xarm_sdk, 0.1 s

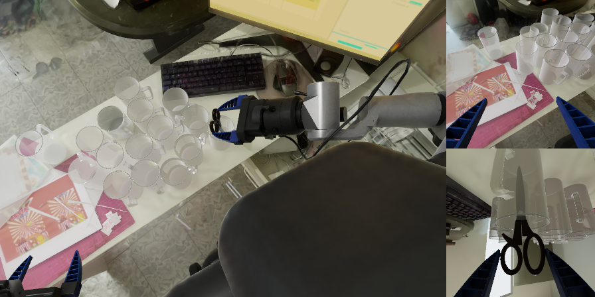R 370 -85 178, 51 60 -61, -76 64 -1, 68. L 244 414 221, 75 -32 -58, -39 -92 1, 102. Camera 132 32 889, 22 -12 -97, -49 -87 0
right.set_servo_cartesian([369.7, -84.7, 178.1, -179.5, 52.1, -129.8])
right.set_gripper_position(567)
left.set_servo_cartesian([244.3, 413.9, 220.7, 178.7, -54.8, -21.6])
left.set_gripper_position(850)

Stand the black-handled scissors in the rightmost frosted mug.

right.set_servo_cartesian([368.8, -84.5, 163.1, -180.0, 51.9, -130.4])
right.set_gripper_position(476)
